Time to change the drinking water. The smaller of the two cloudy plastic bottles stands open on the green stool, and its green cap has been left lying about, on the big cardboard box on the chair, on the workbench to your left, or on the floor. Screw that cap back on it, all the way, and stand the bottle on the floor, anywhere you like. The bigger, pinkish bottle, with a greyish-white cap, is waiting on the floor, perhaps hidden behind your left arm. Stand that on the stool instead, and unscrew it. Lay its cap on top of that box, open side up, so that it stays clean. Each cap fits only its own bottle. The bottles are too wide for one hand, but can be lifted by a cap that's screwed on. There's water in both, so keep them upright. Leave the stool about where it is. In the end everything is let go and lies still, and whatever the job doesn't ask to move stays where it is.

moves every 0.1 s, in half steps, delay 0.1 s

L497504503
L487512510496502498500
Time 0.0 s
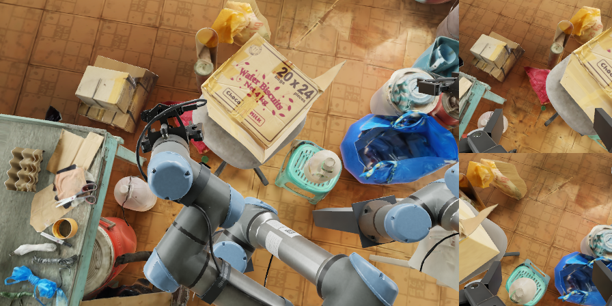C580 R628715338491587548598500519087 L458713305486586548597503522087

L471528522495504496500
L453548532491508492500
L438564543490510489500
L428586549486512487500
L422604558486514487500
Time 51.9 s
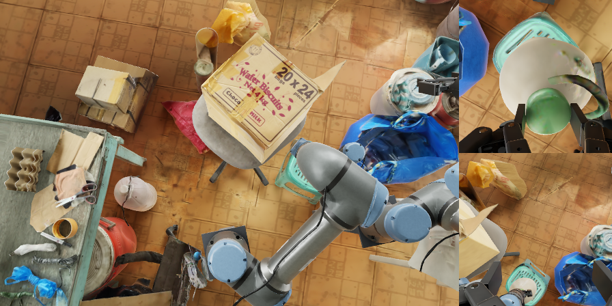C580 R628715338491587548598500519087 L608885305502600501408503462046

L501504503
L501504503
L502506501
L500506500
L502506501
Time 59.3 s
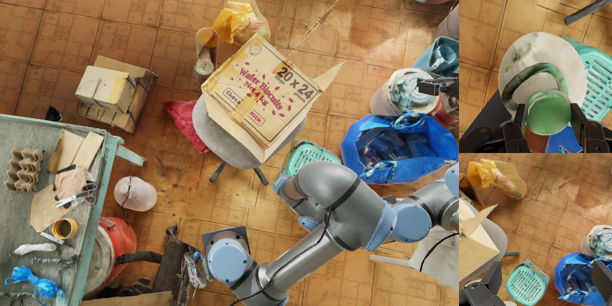C580 R628715338491587548598500519087 L584879258500600500489500599046

L444490419500506500490
L473494462
L493498490
hold
hold
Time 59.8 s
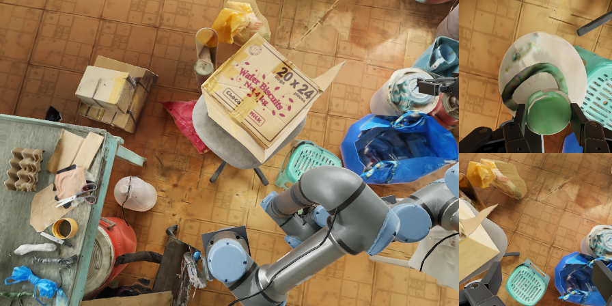C580 R628715338491587548598500519087 L577878248500600500491500600046

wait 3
L501508503
L506532511
L511568525500498500490
L513604534500496500490
L506636536500492500490
L496660529500492500490
L483678519500492500490
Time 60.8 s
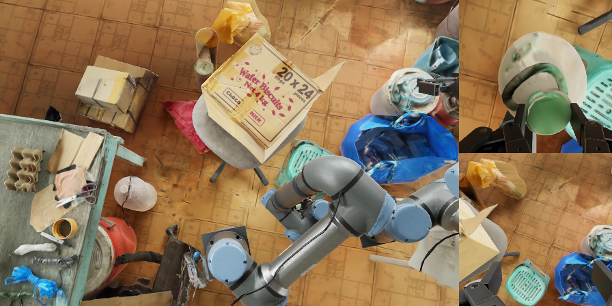C580 R628715338491587548598500519087 L578901254500600500488500599046

L472682505500492500490
L459678493500492500490
L453662482500492500490
L450640474
L459608473500496500490
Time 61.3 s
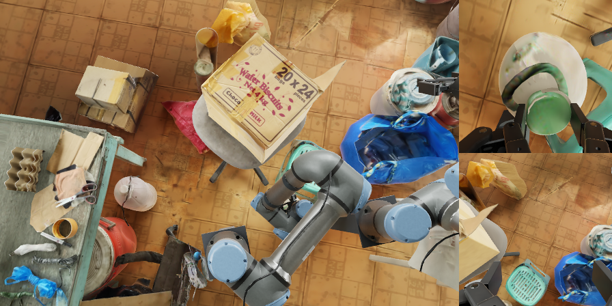C580 R628715338491587548598500519087 L570939252500600500482500598046

L471566481
L489530491
L498506499
hold
hold
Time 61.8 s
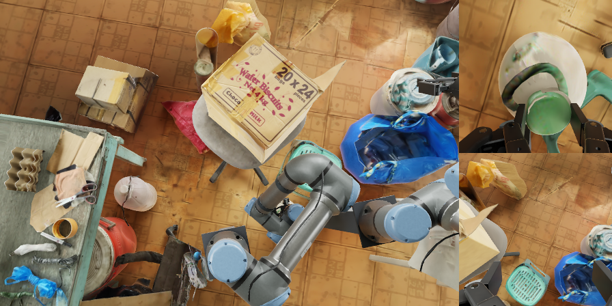C580 R628715338491587548598500519087 L566947249500600500481500598046

hold
L501502503
L502504501
L500506500
L498506499
L498506499
L500506500
L499506497
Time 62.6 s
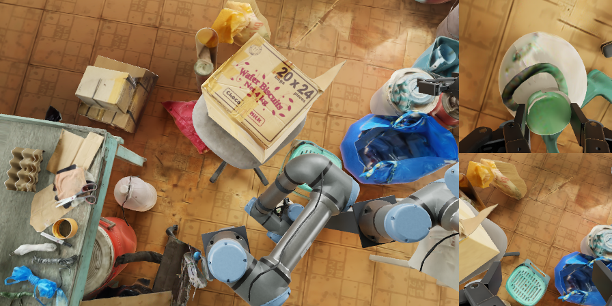C580 R628715338491587548598500519087 L567949250500600500481500598046

L499508497
L498506499
L497508497
L500500500
hold
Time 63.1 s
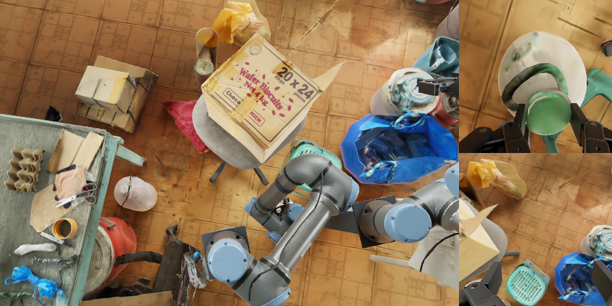C580 R628715338491587548598500519087 L567949250501600500481500598046

L500496500
hold
L499496497
L499496497
hold
L500498500500500500519
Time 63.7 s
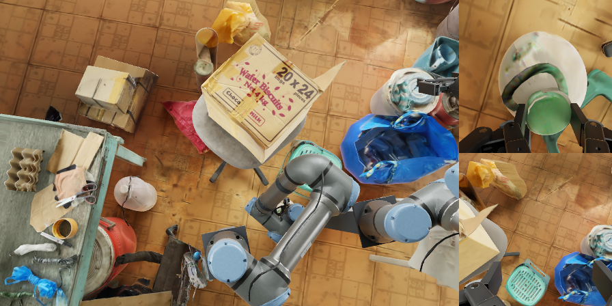C580 R628715338491587548598500519087 L567949249500600500481500598046

L501498503502500501519
L501498503502500501540
L500496500500500500536
L500466500500500500522
L500432500500500500510
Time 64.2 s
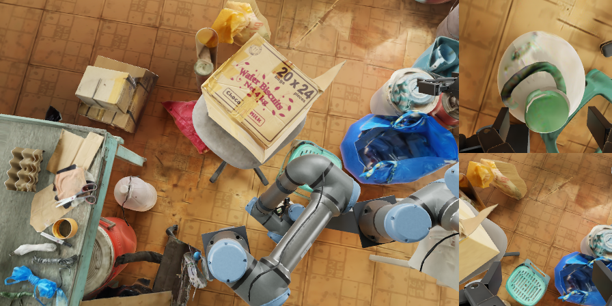C580 R628715338491587548598500519087 L567948250500600500481500598087

L502412501
L500418500
L500452500
L500478500
hold
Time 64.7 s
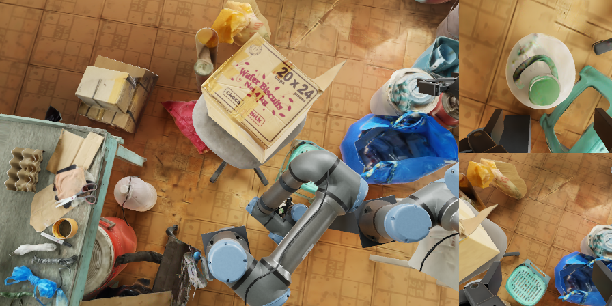C580 R628715338491587548598500519087 L567933250500600500481500598087

hold
L497492507500496500500
L489464521500488504500
L475426542500472509500
L459384554501460513500
L439356559500448515500
L419334550501442518500
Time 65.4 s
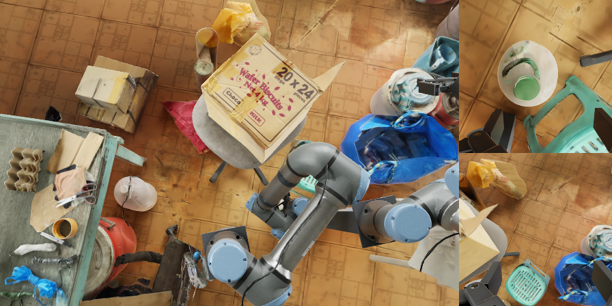C580 R628715338491587548598500519087 L561915258493600499460498592087

L401324535502436521500
L391324513502436521500
L388334492502438521500
L394354473503444519500
L407378463503452519500
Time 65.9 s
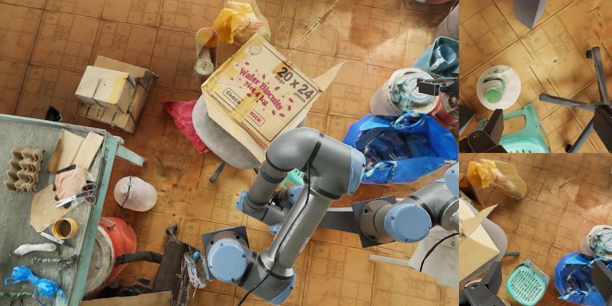C580 R628715338491587548598500519087 L537877260479598494423488563087

L427410462502464514500
L455444474500478509500
L480478487500490504500
L495494498
hold
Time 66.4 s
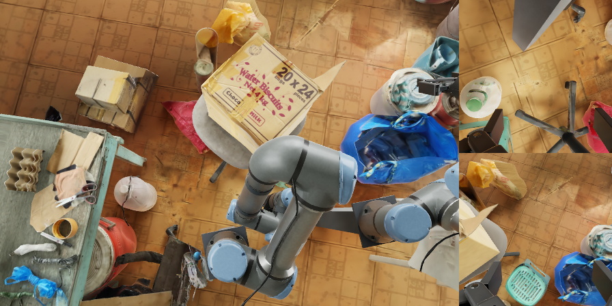C580 R628715338491587548598500519087 L527865255474596491414482548087

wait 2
L497502503500498500500
L486502511500490500500
L470504524500478500500
L452506536498466499500
L433510543498456499500
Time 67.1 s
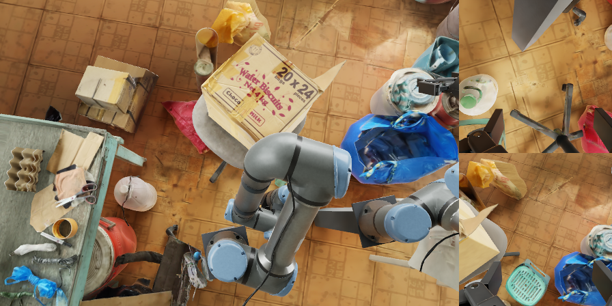C580 R628715338491587548598500519087 L523865258475596488410482539087

L420510543498450499500
L410510541500446500500
L401510535500442500500
L397512527500442500500
L397512516498442499500
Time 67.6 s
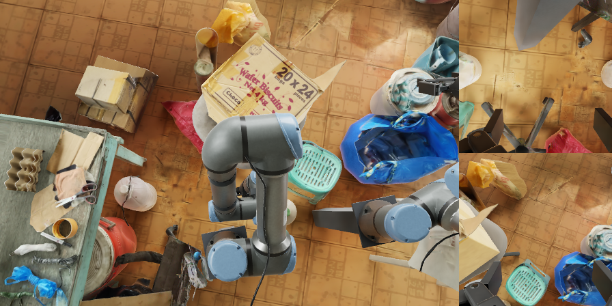C580 R628715338491587548598500519087 L503867267483596478402482498087

L403512508498446499500
L412510501498452499500
L425508496500458500500
L444506493500468500500
L465504495500480500500
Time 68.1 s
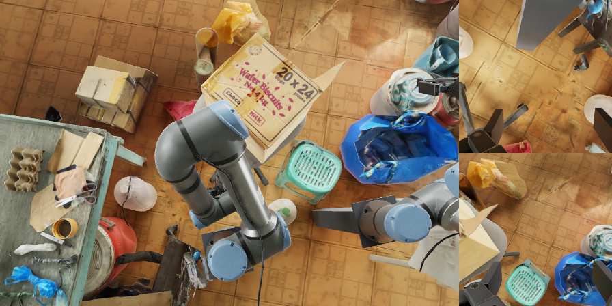C580 R628715338491587548598500519087 L484869267492596473409482463087

L486504498498492499500
L496502500
hold
hold
hold
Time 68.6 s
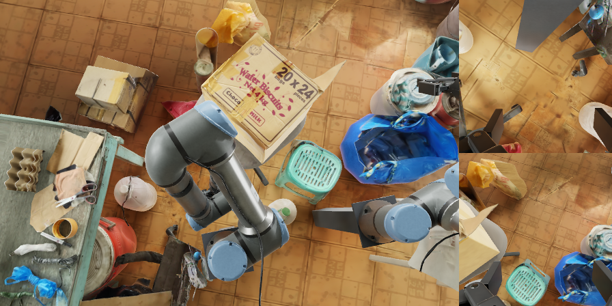C580 R628715338491587548598500519087 L482870267493596472410482460087

L485508513504496502500
L450530544510484502500
L394560582519468506500
L330590609527452508500
L269608608534442513500
L218620584537434516500
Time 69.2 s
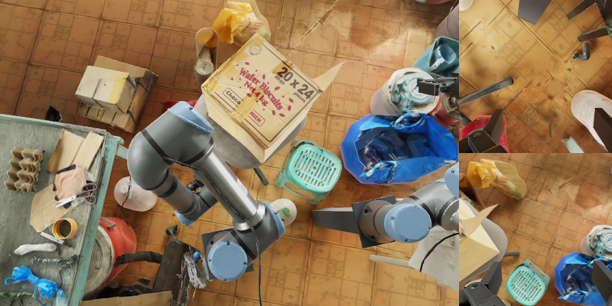C580 R628715338491587548598500519087 L455883284494599486424486436087

L307580542523456512500
L295578510522454514500
L274580482523452517500
L294572482521456516500
L319562455518462514500
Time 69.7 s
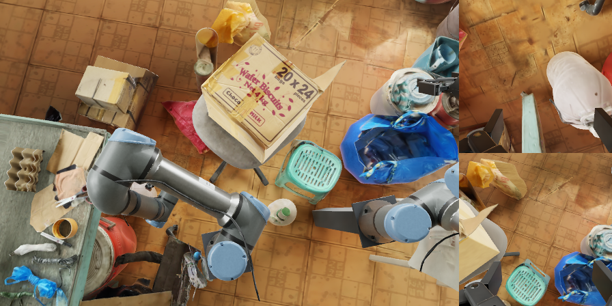C580 R628715338491587548598500519087 L401903287483599502457494410087

L331556437517464516500
L298566413520458520500
L380542436512474512500
L448520469505488504500
L490508493
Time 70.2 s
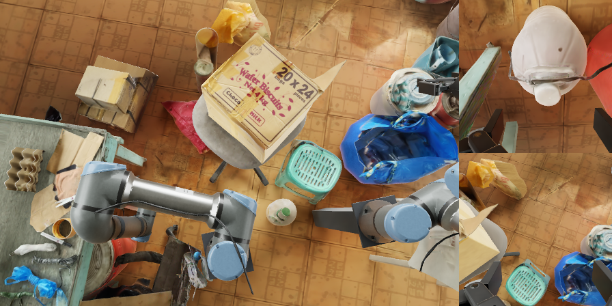C580 R628715338491587548598500519087 L371912275472596507478500402087

L504504500
L504504500
L503502499
L503502499
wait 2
L492526503
L471580507499498497500
L452628510
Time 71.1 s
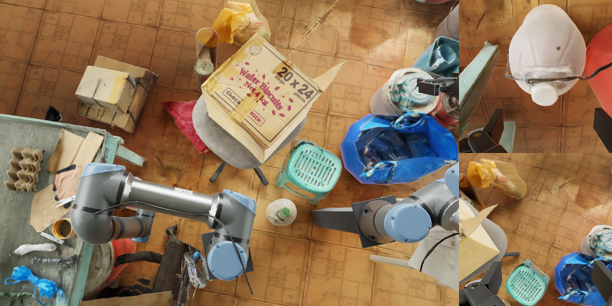C580 R628715338491587548598500519087 L370917275473596506478500402087

L457620509
L479564504
L495518502
hold
hold
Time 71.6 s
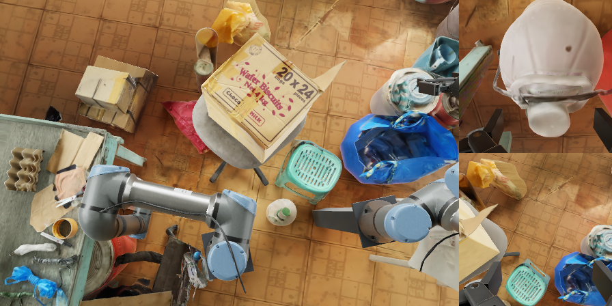C580 R628715338491587548598500519087 L365932276474596506479500402087

hold
L497498501500498500460
L497498501500500500460
L498500499500500500460
L497498501500500500460
L497498501500500500460
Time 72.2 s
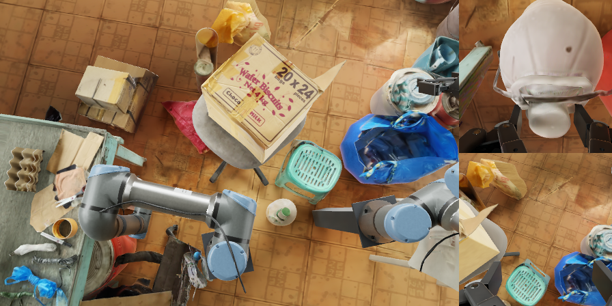C580 R628715338491587548598500519087 L364932276474596506479500402046

L500498500500500500460
L498498499500500500460
L498498499500500500460
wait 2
L508478501
L519458502
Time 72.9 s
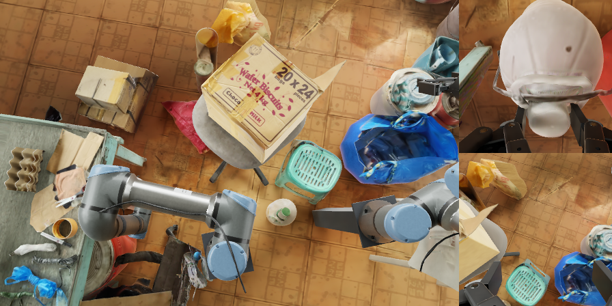C580 R628715338491587548598500519087 L365932276474596505479500402046

L534424506
L542406510
L546394514
L544394515
L544396515
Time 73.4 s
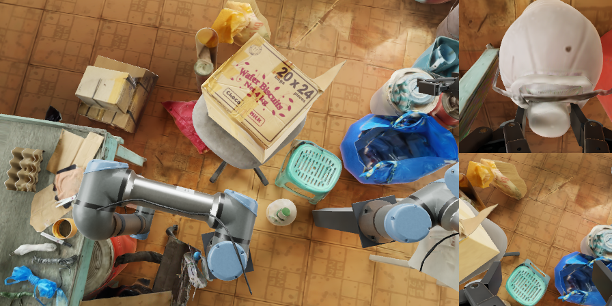C580 R628715338491587548598500519087 L374912278474596506479500402046

L544396515
L544396515
L543398517
L543398517
L543398517
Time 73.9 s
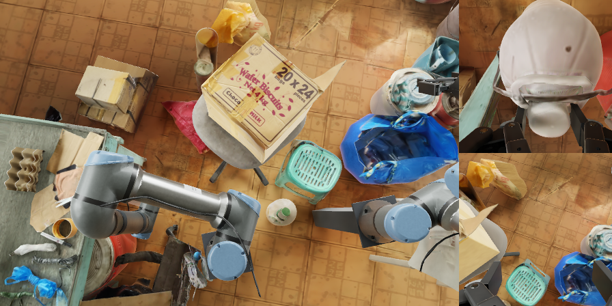C580 R628715338491587548598500519087 L384889282474596506479500402046

L543396517
L543396517
L545394517
L547392518
L545394517
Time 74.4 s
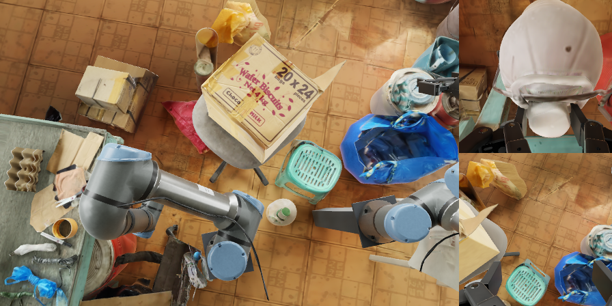C580 R628715338491587548598500519087 L394865285474596506479500402046

L541400516
L543398517
L544392519
L546388520
L545392517
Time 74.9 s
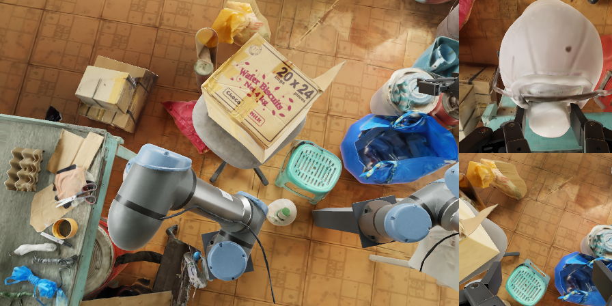C580 R628715338491587548598500519087 L404842290474596506479500402046

L543398517
L543402517
L540402518
L542400519
L542396519
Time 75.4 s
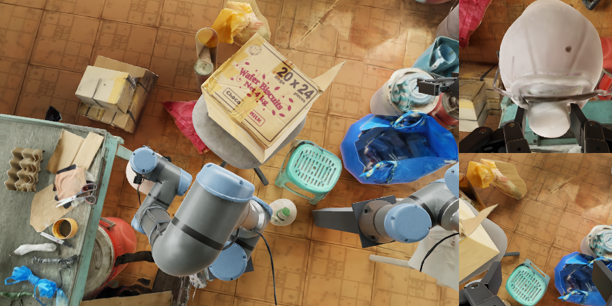C580 R628715338491587548598500519087 L413819293474597505479500402046

L541394520
L542392519
L541390520
L541392520
L539398520
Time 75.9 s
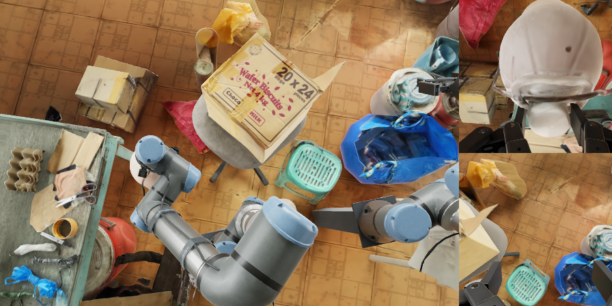C580 R628715338491587548598500519087 L423795297474596505479500402046

L541394520
L543386521
L543386521
L542392519
L538402517
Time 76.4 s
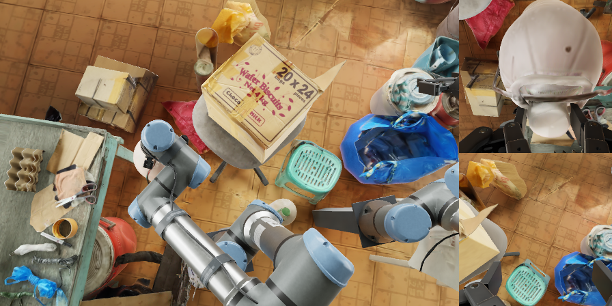C580 R628715338491587548598500519087 L433772301474596505479500402046

L538404519
L523442512
L508472506
hold
hold
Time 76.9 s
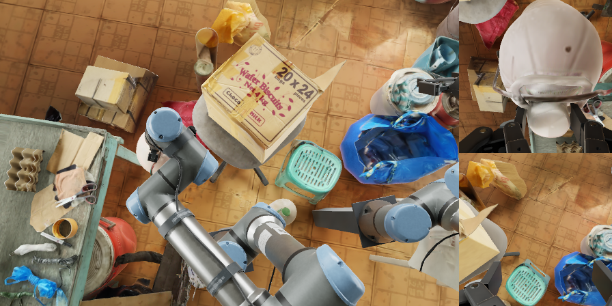C580 R628715338491587548598500519087 L438760304474596505479500402046

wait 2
L512492503
L552472505499504502490
L608442504499508502490
L661412492501514503490
L695394468502516501490
L713386434501520503490
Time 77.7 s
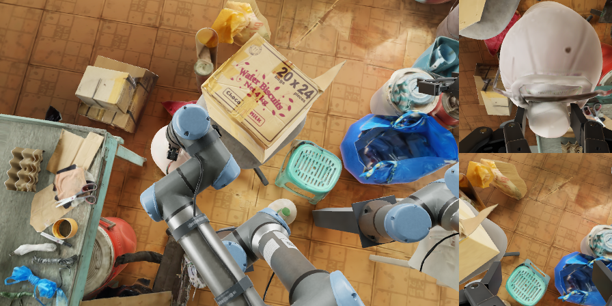C580 R628715338491587548598500519087 L463747302473596507472500404046

L708386399501520503490
L687394368500520504490
L653406351503518503490
L614426351503516503490
L575446374504514502490
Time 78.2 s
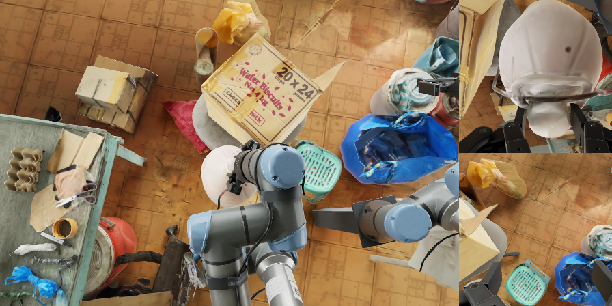C580 R628715338491587548598500519087 L502724274473595512458500409046

L541468417502508501490
L514484463
L502494490
hold
hold
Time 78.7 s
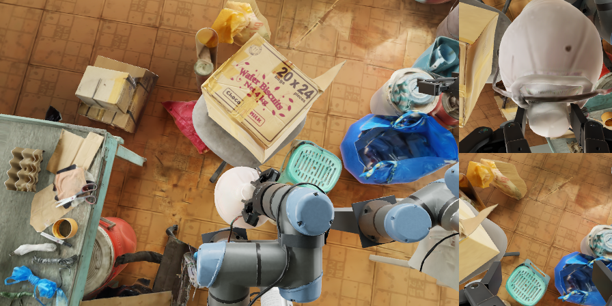C580 R628715338491587548598500519087 L507720264473595514455500411046

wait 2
L508506506500506500490
L531520520498518499490
L567542536498534499490
L606564542495550498490
L638582534495560496490
L655592516493566497490
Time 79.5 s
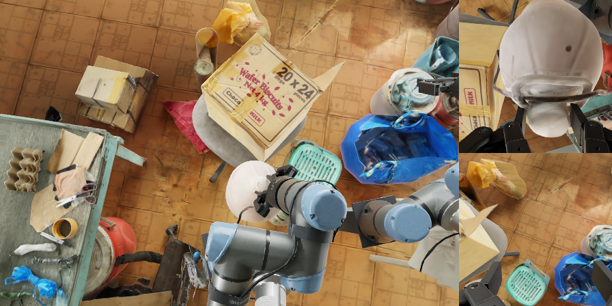C580 R628715338491587548598500519087 L523729270478596519433499426046

L659596491495564498490
L646590470494560499490
L619576463495548498490
L577550468496532498490
L533524484498514499490
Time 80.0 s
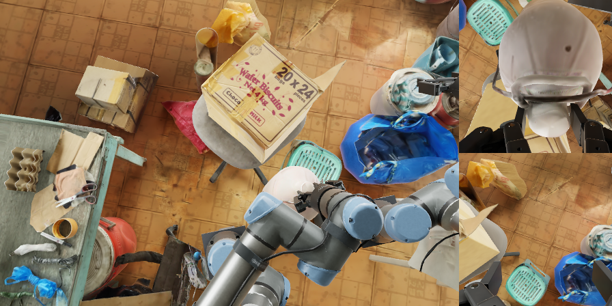C580 R628715338491587548598500519087 L553747266489597522408499460046

L509508495
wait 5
L505504504
L516510518
L535522539500504500490
L556536562
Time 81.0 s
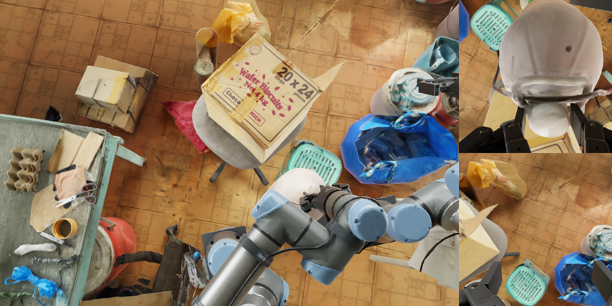C580 R628715338491587548598500519087 L556750268489597522408498462046

L574552581501508498490
L589570591501508498490
L598590600501512498490
L605610603503512499490
L607632604503512499490
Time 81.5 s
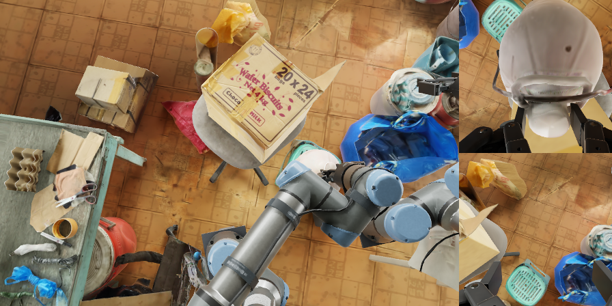C580 R628715338491587548598500519087 L576767288492597524405500469046

L608652598503512499490
L603670589501514498490
L596684575501514498490
L585694561501514498490
L572698545503512499490
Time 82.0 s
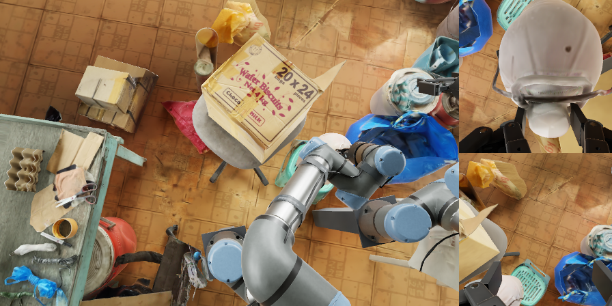C580 R628715338491587548598500519087 L598805307495597526402501478046

L559700530503514499490
L546694516503512499490
L533682506501512498490
L522664494501510498490
L512642488500510500490
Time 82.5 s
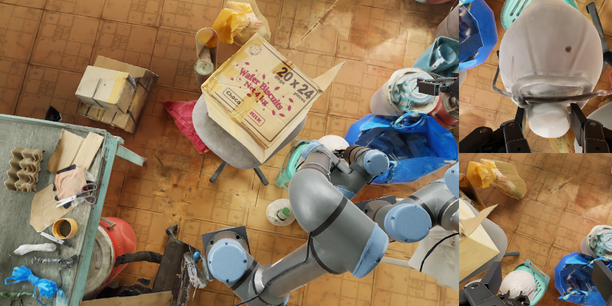C580 R628715338491587548598500519087 L608848311499596527401502487046

L506616485502506501490
L501584487500504500490
L501550492
L502520496
L502504501
